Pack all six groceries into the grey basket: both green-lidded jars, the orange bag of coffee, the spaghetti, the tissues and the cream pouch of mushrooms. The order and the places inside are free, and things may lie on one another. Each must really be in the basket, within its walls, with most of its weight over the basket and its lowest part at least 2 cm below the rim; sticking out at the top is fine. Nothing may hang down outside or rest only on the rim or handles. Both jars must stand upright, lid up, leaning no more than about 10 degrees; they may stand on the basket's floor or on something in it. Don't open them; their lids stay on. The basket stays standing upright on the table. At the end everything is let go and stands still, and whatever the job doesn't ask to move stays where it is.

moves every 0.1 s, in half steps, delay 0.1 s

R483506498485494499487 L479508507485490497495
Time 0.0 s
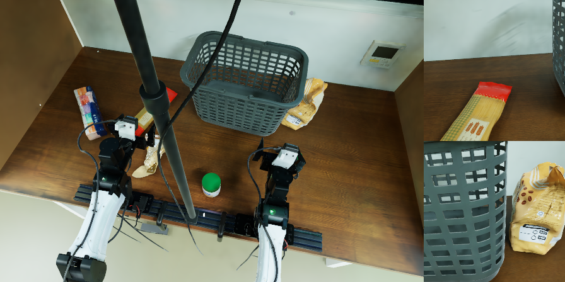C560 R556696361521512597597507478118 L432695385527508596596501473119

R464512496470486497487 L458514514470480495495
R442502491455478494494 L432516525453468493500
R433488487451472493500 L415496531451460491500
R425488481447470494500 L402498538444456491500
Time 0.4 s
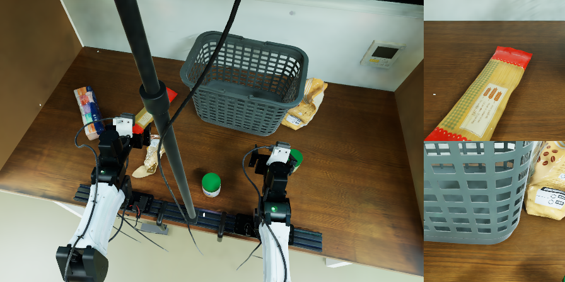C560 R547703359508541591600502490106 L422703387511535593599495490115

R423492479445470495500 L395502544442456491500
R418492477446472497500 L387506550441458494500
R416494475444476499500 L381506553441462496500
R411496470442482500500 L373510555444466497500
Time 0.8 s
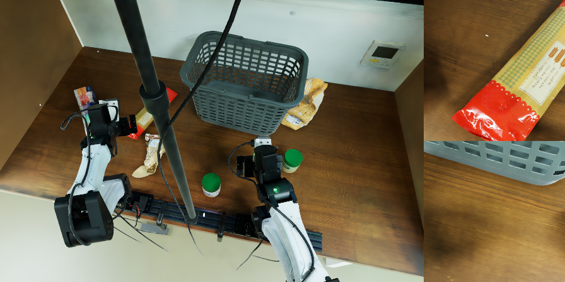C560 R532707352493574566599497514106 L405709392494572569598491517115

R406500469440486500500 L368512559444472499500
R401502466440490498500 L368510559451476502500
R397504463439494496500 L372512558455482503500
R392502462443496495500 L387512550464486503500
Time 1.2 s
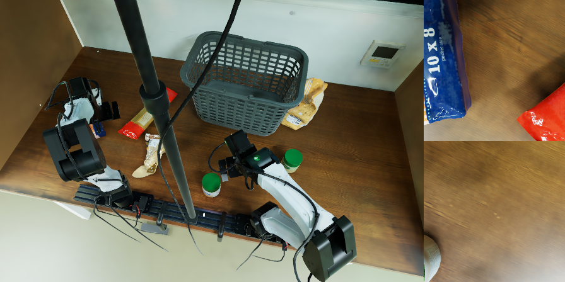C560 R517711344495596529596497528106 L385715399490592537594496535115

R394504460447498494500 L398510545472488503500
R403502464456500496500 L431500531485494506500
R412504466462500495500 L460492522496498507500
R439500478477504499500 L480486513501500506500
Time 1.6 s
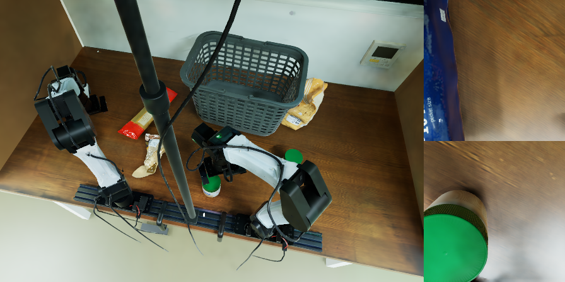C560 R503714338504600500594496533106 L375717403490597523592500540115

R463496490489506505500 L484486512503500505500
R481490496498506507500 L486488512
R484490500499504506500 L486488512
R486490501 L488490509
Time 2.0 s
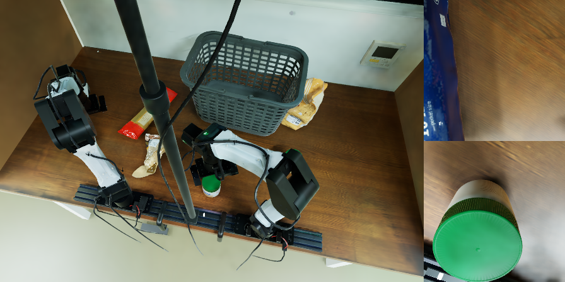C560 R500714336504600496595498533106 L374716404488596524592501540115

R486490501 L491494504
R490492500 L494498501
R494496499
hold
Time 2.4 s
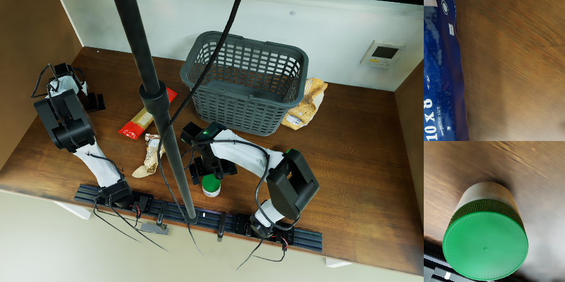C560 R499713336502600496595500531106 L373716405487596525592502540115

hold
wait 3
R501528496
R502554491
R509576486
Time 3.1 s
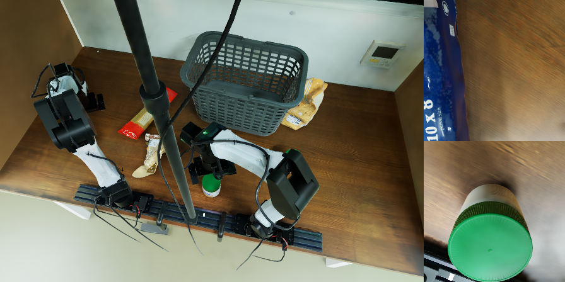C560 R497714337500600497595501531106 L373716405487596525592502540115

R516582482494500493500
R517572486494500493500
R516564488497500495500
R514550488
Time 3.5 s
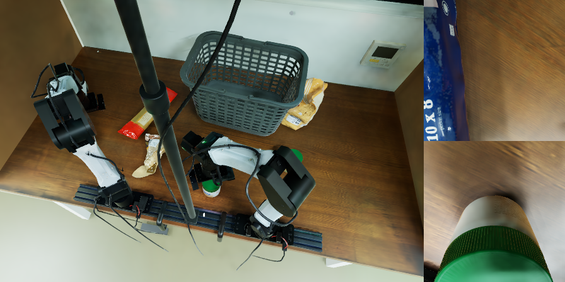C560 R497726336500600497595501532106 L373716405487596525592502540115

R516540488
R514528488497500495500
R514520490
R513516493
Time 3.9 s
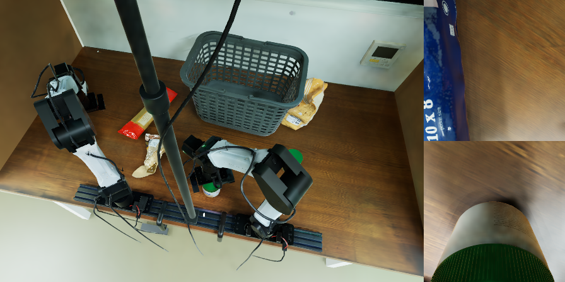C560 R498730336501600496595501532106 L373716405487596525592502540115

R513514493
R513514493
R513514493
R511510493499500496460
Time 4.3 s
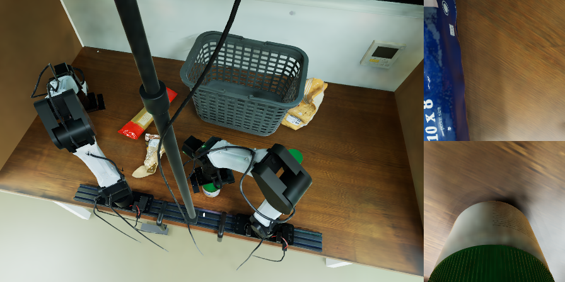C560 R498731335501600496595500532106 L373716405487596525592502540115

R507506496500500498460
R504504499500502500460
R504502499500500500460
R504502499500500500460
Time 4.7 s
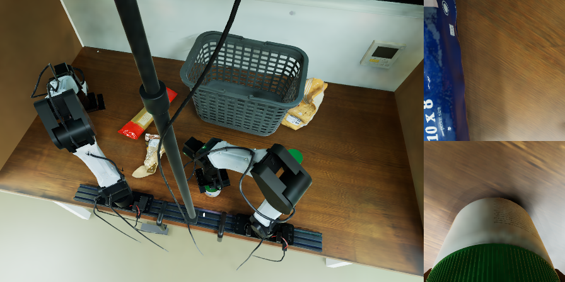C560 R499731335501600495595500532067 L373716405487596525592502540115

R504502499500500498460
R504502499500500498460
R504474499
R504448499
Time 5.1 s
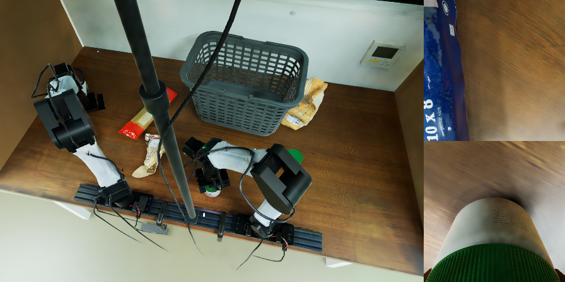C560 R499731334502600495595500532067 L373716405487596525592502540115

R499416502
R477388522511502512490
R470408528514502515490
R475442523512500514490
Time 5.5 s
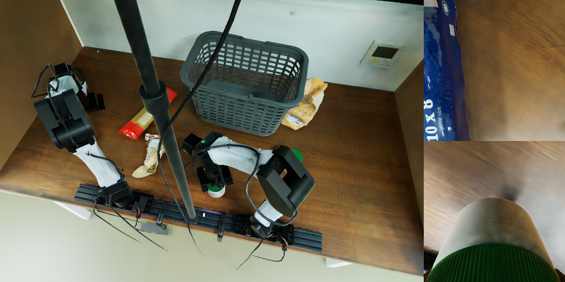C560 R501720333505600492595498531067 L373716405487596525592502540115

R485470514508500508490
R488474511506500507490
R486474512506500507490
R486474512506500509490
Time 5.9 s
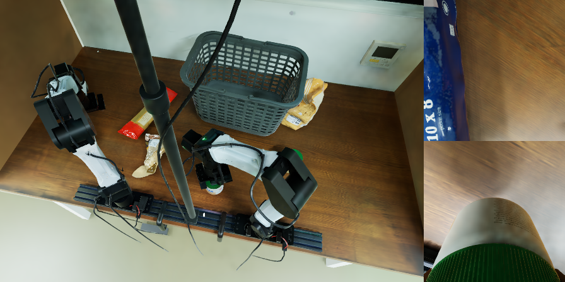C560 R500720333505600492595498531067 L373716405487596525592502540115

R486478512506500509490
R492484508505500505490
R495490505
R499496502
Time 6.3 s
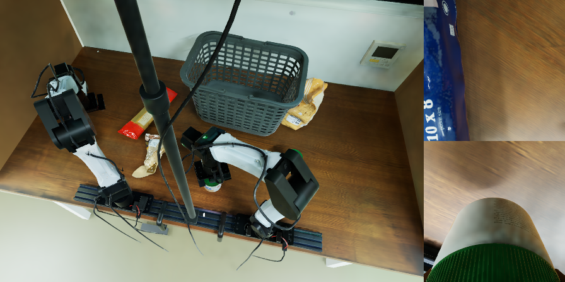C560 R499717335502600495595500531067 L373716405487596525592502540115

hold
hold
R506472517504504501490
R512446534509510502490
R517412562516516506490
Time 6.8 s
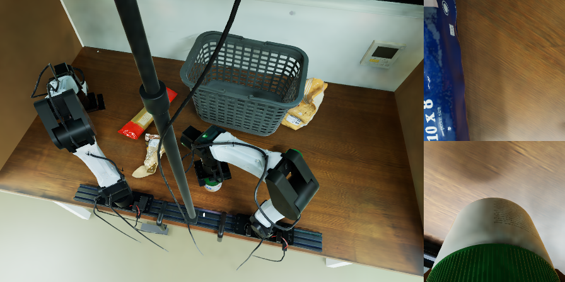C560 R499714335502600495595500531067 L373716405487596525592502540115

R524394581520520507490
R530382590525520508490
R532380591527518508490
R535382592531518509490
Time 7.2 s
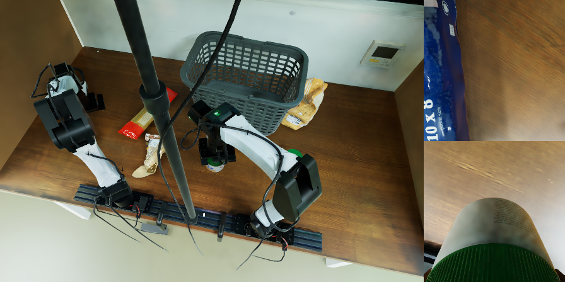C560 R503692348495600506599504516067 L373716405487596525592502540115

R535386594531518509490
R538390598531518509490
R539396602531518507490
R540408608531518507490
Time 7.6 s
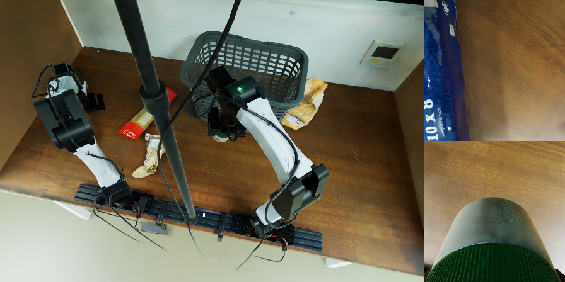C560 R508669364487595528599512505067 L373716405487596525592502540115

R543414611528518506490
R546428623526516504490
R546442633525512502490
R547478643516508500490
